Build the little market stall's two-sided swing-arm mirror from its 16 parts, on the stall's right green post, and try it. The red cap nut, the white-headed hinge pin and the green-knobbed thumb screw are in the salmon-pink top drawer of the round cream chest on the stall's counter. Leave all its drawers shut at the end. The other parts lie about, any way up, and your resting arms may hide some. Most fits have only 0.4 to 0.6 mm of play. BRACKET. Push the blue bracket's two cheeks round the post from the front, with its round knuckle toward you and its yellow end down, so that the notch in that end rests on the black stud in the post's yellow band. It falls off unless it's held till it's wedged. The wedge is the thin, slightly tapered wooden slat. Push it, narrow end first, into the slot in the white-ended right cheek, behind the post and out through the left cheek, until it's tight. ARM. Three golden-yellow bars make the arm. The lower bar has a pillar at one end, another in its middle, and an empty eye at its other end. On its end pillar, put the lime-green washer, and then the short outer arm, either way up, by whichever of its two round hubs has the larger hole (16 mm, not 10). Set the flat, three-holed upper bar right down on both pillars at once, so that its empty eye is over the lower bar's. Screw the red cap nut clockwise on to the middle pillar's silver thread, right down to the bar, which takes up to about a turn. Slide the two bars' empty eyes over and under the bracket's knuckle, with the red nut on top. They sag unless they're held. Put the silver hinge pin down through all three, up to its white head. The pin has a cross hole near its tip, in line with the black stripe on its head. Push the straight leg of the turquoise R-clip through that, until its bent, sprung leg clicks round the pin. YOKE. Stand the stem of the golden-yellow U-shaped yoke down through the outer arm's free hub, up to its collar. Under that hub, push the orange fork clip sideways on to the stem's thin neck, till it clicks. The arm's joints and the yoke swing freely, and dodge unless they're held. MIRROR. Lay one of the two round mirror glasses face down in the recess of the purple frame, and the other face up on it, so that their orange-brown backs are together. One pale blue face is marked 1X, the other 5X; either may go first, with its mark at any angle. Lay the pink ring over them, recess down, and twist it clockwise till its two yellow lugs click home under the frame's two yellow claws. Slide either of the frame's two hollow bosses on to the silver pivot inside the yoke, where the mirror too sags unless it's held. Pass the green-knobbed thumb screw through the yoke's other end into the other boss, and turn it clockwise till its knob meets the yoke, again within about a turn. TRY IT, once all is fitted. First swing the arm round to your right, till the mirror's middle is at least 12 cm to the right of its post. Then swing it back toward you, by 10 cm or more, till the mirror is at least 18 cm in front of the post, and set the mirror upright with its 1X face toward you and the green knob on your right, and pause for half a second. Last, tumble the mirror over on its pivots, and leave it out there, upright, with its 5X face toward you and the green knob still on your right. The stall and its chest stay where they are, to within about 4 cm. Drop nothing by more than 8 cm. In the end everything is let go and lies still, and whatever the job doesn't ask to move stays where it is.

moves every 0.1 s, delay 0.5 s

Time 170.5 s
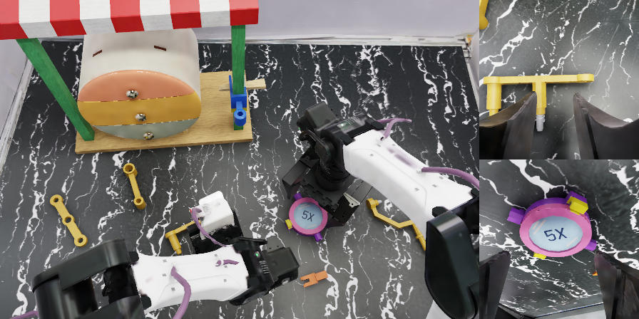C564 R539702324504600503577499436089 L485700317459541581589497546038

L495492499
R499502500 L498495499
R499502501
R499502501
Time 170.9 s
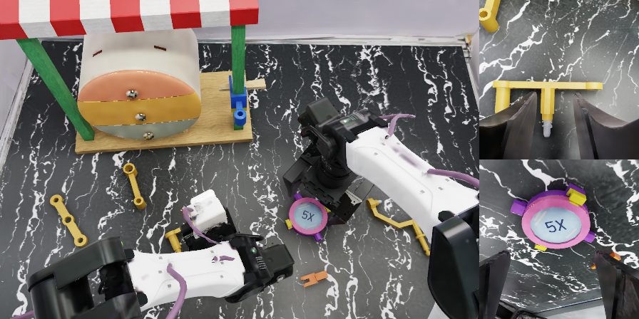C564 R539698324503600504577500436089 L483700316457540581588497548038

R499502501 L500502500
R499502501 L500502500
R500502501 L501502500
R500502501 L501501500
